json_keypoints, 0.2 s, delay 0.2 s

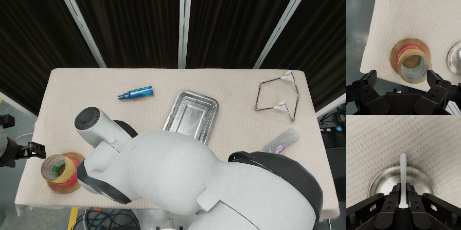R 357 193 43, -8 -8 -99, -90 44 3, 9. L 300 449 196, 0 0 -100, 35 -94 0, 85. Camera 191 -6 873, 39 3 -92, 6 -100 0
{"right": {"points": [366.9, 203.2, 162.6, 370.3, 186.6, 43.0, 344.4, 199.5, 43.9]}, "left": {"points": [299.8, 449.0, 315.8, 318.2, 399.8, 195.9, 281.7, 497.9, 195.7]}}

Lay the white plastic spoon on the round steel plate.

{"right": {"points": [370.0, 207.4, 156.9, 373.6, 191.6, 37.5, 355.5, 200.6, 37.5]}, "left": {"points": [299.7, 449.2, 315.8, 318.1, 400.0, 195.9, 281.6, 498.1, 195.7]}}
